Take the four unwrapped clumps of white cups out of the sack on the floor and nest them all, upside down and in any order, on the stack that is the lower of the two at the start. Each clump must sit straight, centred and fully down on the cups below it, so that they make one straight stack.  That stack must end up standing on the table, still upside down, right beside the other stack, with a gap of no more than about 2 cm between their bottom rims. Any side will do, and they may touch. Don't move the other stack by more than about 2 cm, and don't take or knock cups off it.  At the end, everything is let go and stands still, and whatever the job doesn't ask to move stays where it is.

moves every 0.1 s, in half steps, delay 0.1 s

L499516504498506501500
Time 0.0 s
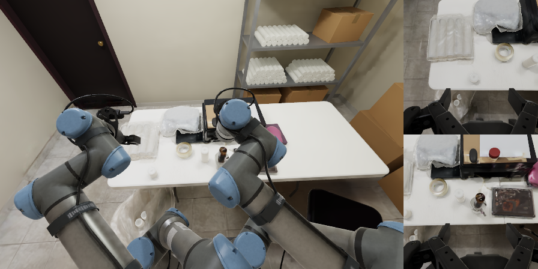C548 R517637367499588547600499502087 L414637362496588548600502505088

L499534509496512501500
L496568520492524502500
L496588527491532505500
L494614533487542506500
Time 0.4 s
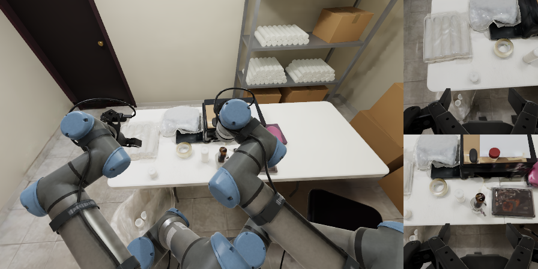C548 R517637367499588547600499502087 L414644364499589546600503495087

L493626536487546506500
L492638540485548505500
L494638540485548507500
L495638537483550507495
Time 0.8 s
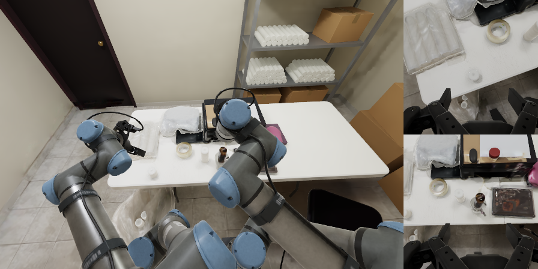C548 R517637367499588547600499502087 L412667371508593537594505467087

L494638533485552507495
L493640532483552507495
L495640529485552507500
L496636527485548507500
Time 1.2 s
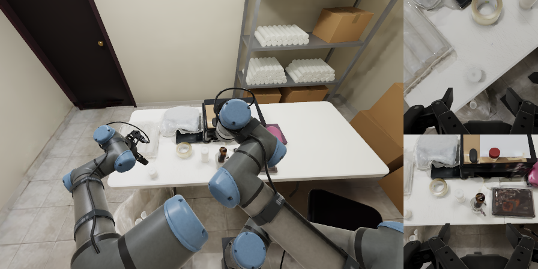C548 R517637367499588547600499502087 L411693377513596524578505438082

L497632522487544504500
L497610516489534504500
L499590511490530503500
L499556504495518504500
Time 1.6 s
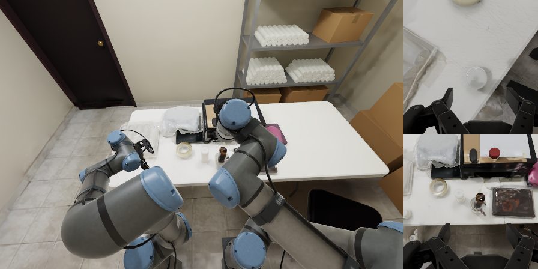C548 R517637367499588547600499502087 L410715381515598512559501420082

L501538502496512501500
L500514500
L501506502
hold
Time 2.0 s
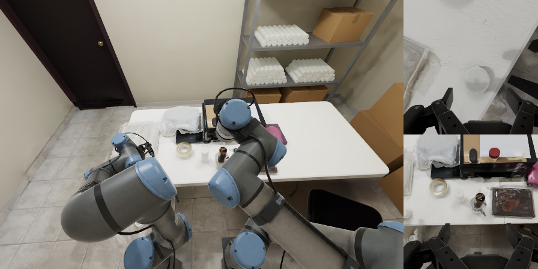C548 R517637367499588547600499502087 L410722381515598509554500416082

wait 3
L508518504
L515536508
L515552508500500500493
L512554505500500500493
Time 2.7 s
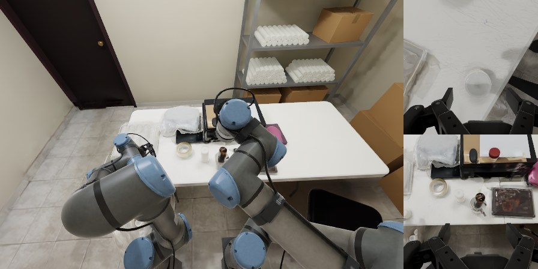C548 R517637367499588547600499502087 L412725382515598509553500415082

L505556503500500500490
L504556501
L502544499500500500495
L501532497
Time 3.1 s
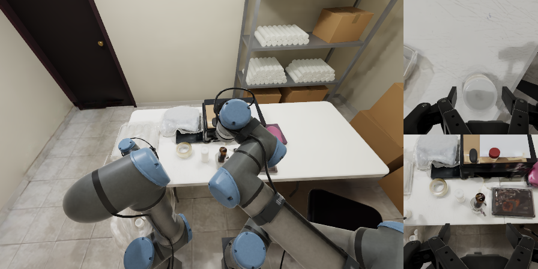C548 R517637367499588547600499502087 L413734383515598509553500415072

L500514500500500500483
L500506500500500500485
L500500500500500500471
L500500500500500500485
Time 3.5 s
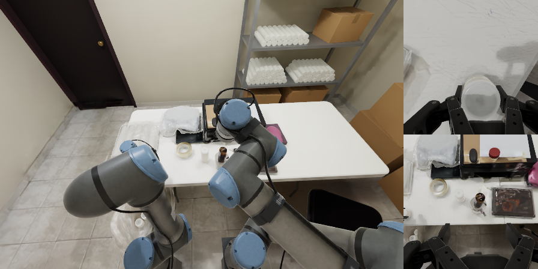C548 R517637367499588547600499502087 L413738383515598509553500415055

L500500500500500500486
L500500500500500500486
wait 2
L504484501
L506466500
L537448509
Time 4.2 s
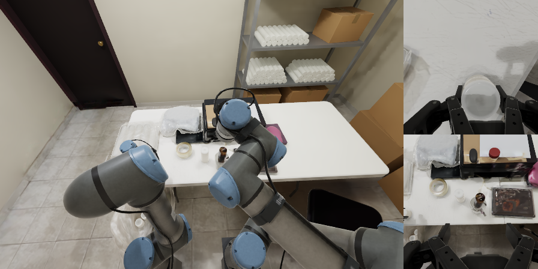C548 R517637367499588547600499502087 L413738383515598509553500415054

L562444516
L605460525
L622478528
L639494533
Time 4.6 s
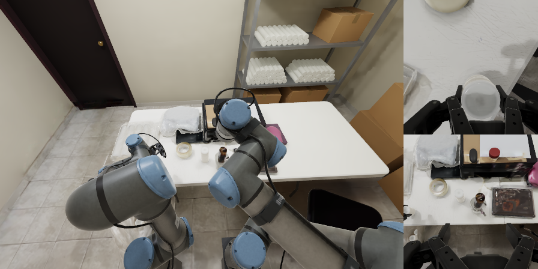C548 R517637367499588547600499502087 L426728386515598509553500415054

L639498533
L639502533
L639504533
L632512533
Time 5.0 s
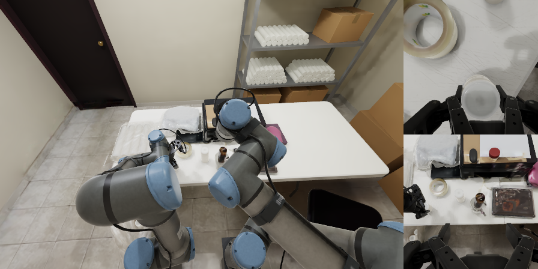C548 R517637367499588547600499502087 L452728392515598509553500415054

L629518530
L604524523
L584524519
L550518513
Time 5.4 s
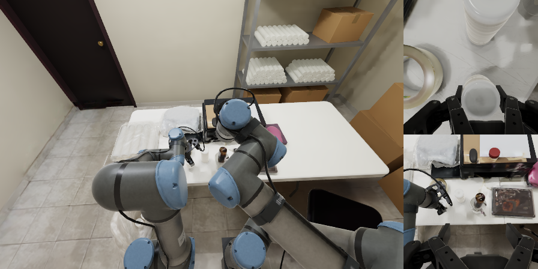C548 R517637367499588547600499502087 L474731397515598509553500415054

L532512509
L512504505
L505502503
hold
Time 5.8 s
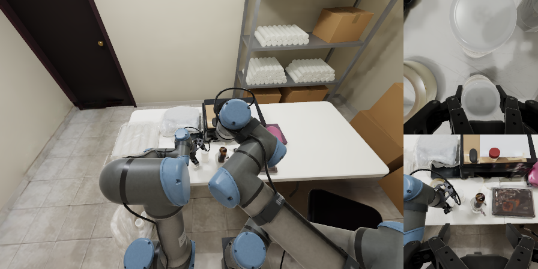C548 R517637367499588547600499502087 L480734398515598509553500415054

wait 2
L509504510
L523508518
L523514518
L516518512
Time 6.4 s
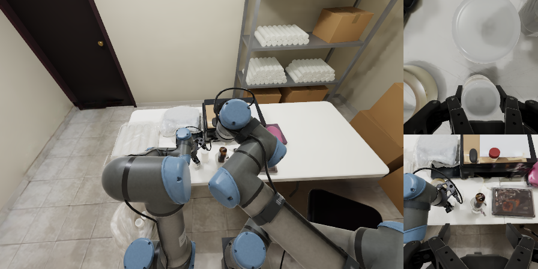C548 R517637367499588547600499502087 L481734400515598509553500415054

L506518504
L503516501
L500510500500500500514
L499506498
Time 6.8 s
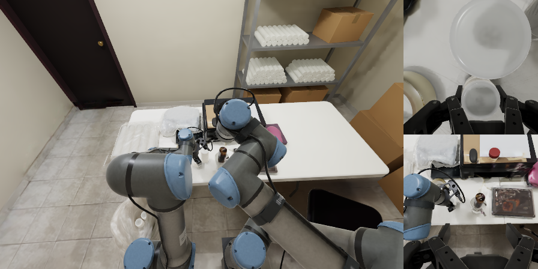C548 R517637367499588547600499502087 L483737401515598509553500415054

L499502498500500500516
L499500498500500500507
hold
hold
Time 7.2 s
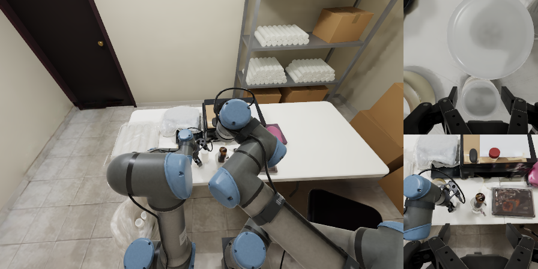C548 R517637367499588547600499502087 L483738401515598509553500415070

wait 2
L487488492
L474476483
L445460465
L429452449
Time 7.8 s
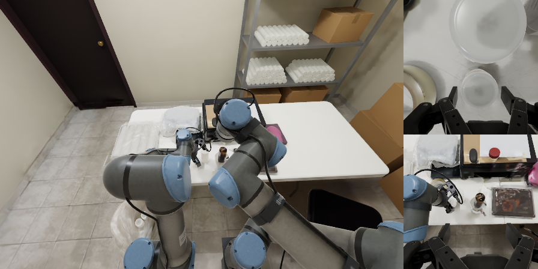C548 R517637367499588547600499502087 L480735399515598509553500415070

L408460423499500503500
L401472408
L392488394497500505500
L394490393497498505500
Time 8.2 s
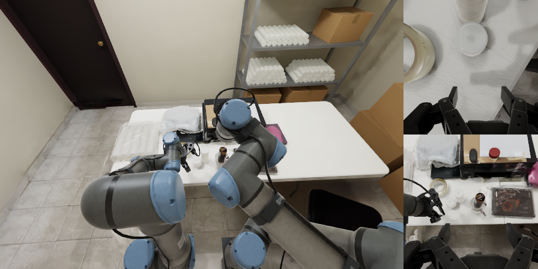C548 R517637367499588547600499502087 L466729387514599508553500415070

L395494391497498505500
L395494391497498503500
L392500394497500503500
L391506396497498505500
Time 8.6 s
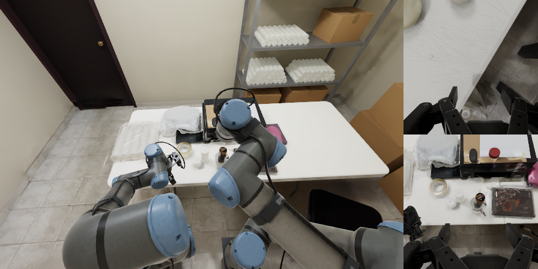C548 R517637367499588547600499502087 L444728364511599507554500416070

L389522403
L386536408497498505500
L386556421497500505500
L386570432496500506500
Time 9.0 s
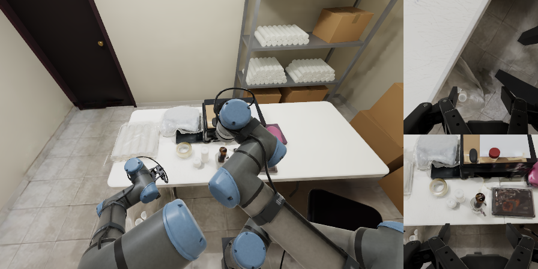C548 R517637367499588547600499502087 L424732347508600505555500416070

L391588449497498505500
L395600460497498503500
L403614474497498503500
L408620483497500503500
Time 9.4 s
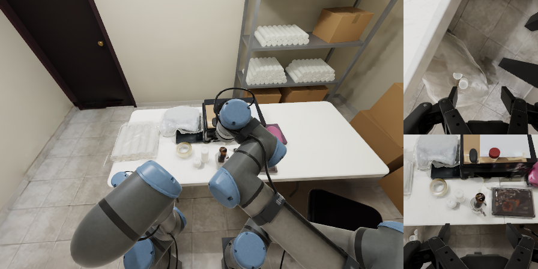C548 R517637367499588547600499502087 L404748338505600504556500417070

L415626492497498503500
L416626493497498505500
L415626496
L415626496497500503500
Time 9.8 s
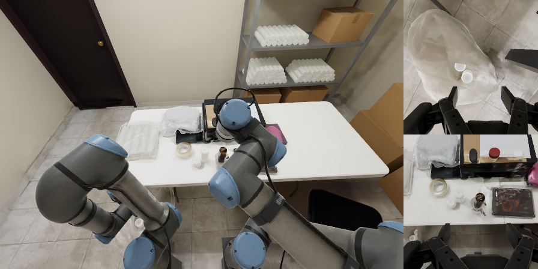C548 R517637367499588547600499502087 L388771336502600502556500417070

L421630496497500503500
L432634497495500504500
L453640496
L468640498
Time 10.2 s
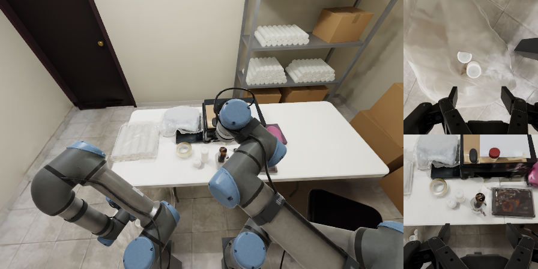C548 R517637367499588547600499502087 L374795336500600500556500417070

L487622498
L491602499
L497564499
L497542499
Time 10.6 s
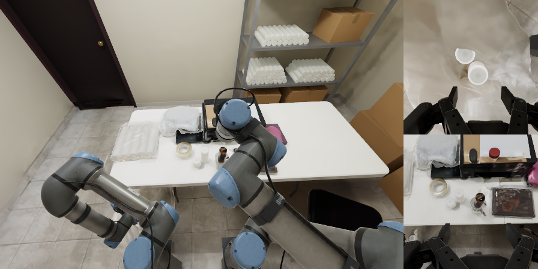C548 R517637367499588547600499502087 L371815335500600499556500417070

L500516500
L500510500
hold
hold
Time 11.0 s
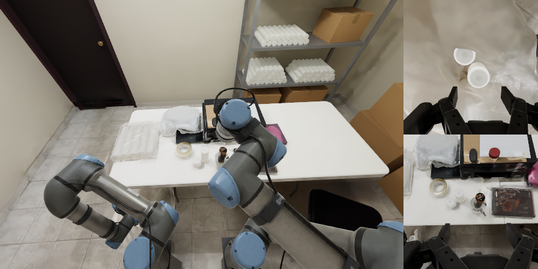C548 R517637367499588547600499502087 L370819335500600499556500417070

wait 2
L502516499
L501530497
L503552495
L503564495
L504572494
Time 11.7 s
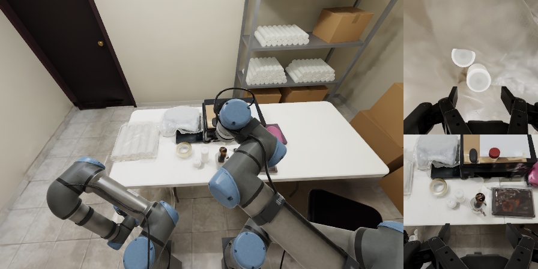C548 R517637367499588547600499502087 L371824335500600499556500417070

L503570497
L501566497
L500564500
L500552500
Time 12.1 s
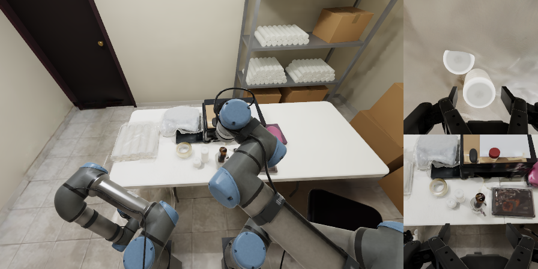C548 R517637367499588547600499502087 L371837334500600499556500417070

L500540500
L500528500
L500526500
L500516500500500500485
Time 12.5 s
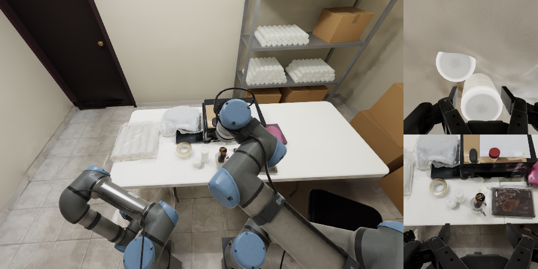C548 R517637367499588547600499502087 L371845334500600499556500417070

L500506500500500500485
L500498500500500500471
L500498500500500500485
L500498500500500500486
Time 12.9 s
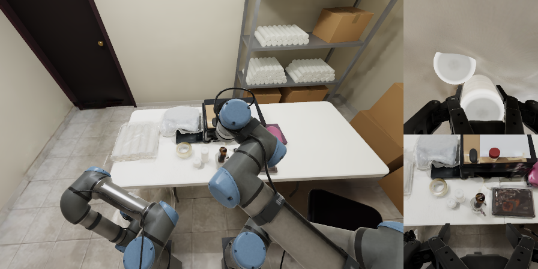C548 R517637367499588547600499502087 L371847334500600499556500417054

L500498500502500499486
L500498500502500499486
hold
hold
hold
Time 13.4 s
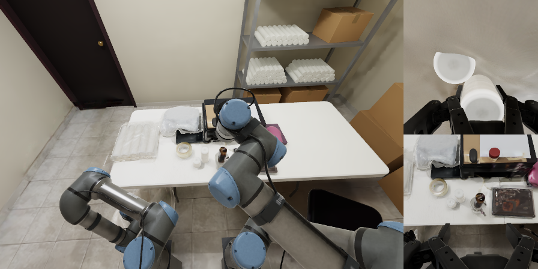C548 R517637367499588547600499502087 L371846334500600500556500417053

L500482500
L500466500
L500434500
L500416500
L500382500
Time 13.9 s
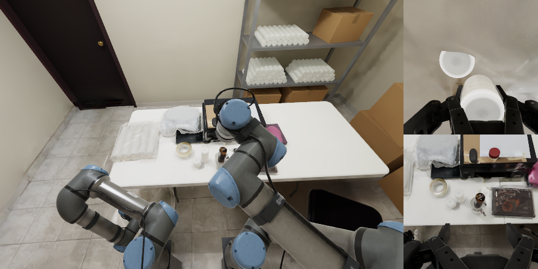C548 R517637367499588547600499502087 L371839334500600500556500417053

L500364500
L503350501
L505350503
L517350501
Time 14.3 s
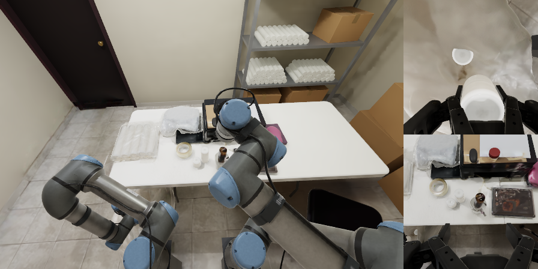C548 R517637367499588547600499502087 L371817334500600500556500417053

L527352498
L548358493
L562364491
L575370486500502500490
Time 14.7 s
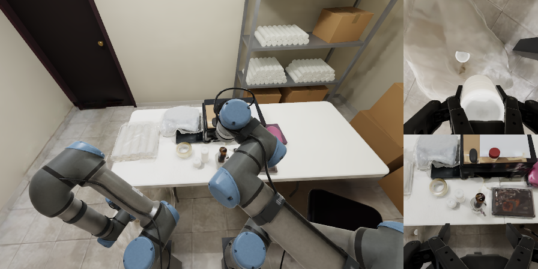C548 R517637367499588547600499502087 L376790334500600500556500417053

L578372488
L580372487
L580372487
L578372488
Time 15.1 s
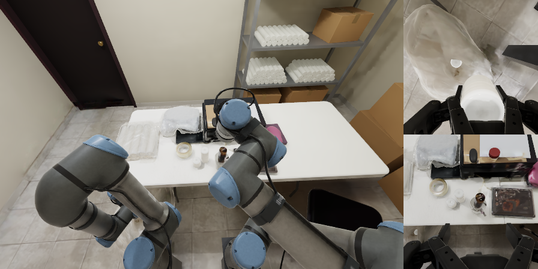C548 R517637367499588547600499502087 L390766331500600500556500417053

L579374489
L585376498
L588378507501502502490
L597390528
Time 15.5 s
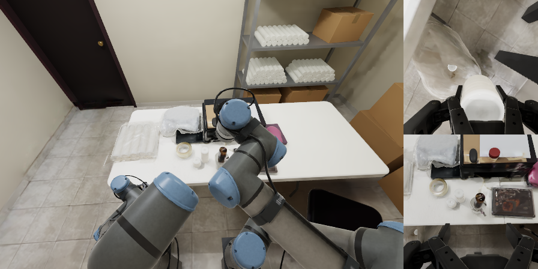C548 R517637367499588547600499502087 L405743329500600500556500417053

L602400543
L607422566
L608436581
L607462598500502500490
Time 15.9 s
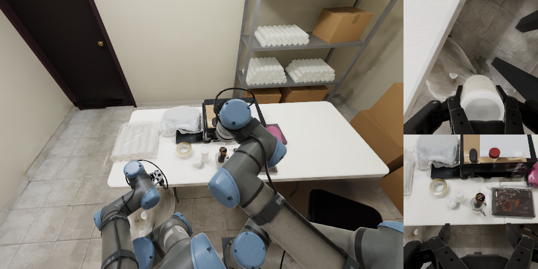C548 R517637367499588547600499502087 L426723338499600500555501417054

L603478605
L596494616
L593502619
L592506622
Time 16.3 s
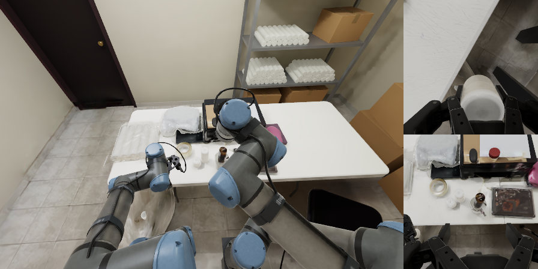C548 R517637367499588547600499502087 L445719358499600500554501416054

L594508621
L591508618500502500490
L589508614
L574506598
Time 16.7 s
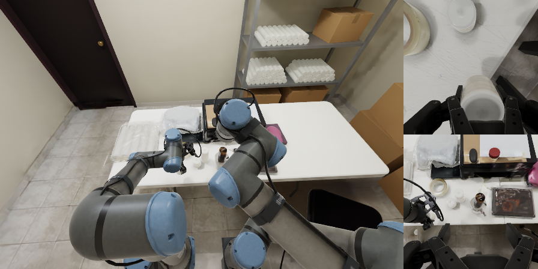C548 R517637367499588547600499502087 L462720380499600500554501416053

L562506581
L537506551
L525504532
L508504512
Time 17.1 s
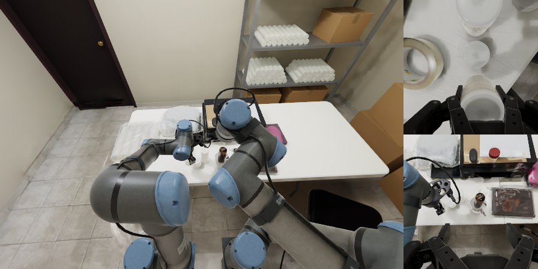C548 R517637367499588547600499502087 L472721393499600500554501416054

L504502505
hold
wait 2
L513504508
L524506515
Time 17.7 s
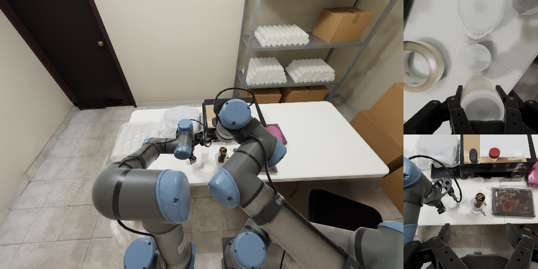C548 R517637367499588547600499502087 L473721394499600500554501416054

L542508526
L548508533
L545514530
L534518521
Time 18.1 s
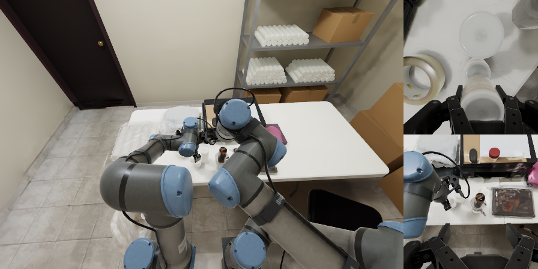C548 R517637367499588547600499502087 L480722399499600500554501416054

L516522510
L506522506
L501516502
L499510498
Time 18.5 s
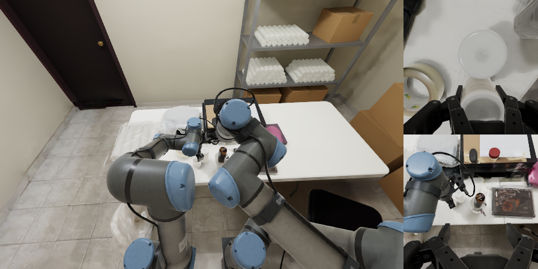C548 R517637367499588547600499502087 L483725401499600500554501416054

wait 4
L500502500
L500504500
L500506500
L500506500
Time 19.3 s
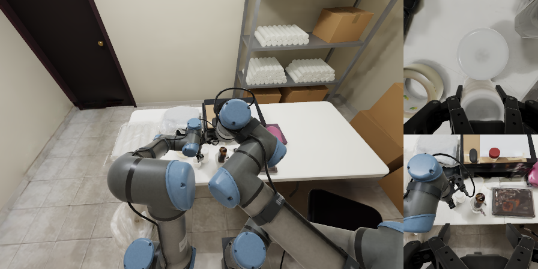C548 R517637367499588547600499502087 L483726401499600500554501416054

L500506500
L500506500
L500508500
L500508500
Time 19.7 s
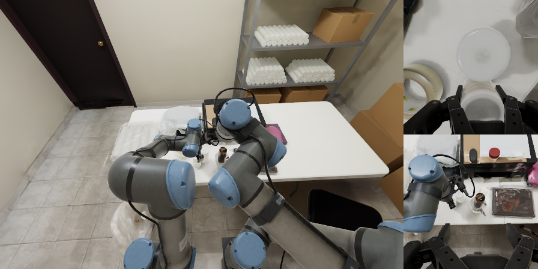C548 R517637367499588547600499502087 L483727401499600500554501416054

L500506500
L500506500
L500506500
L500508500
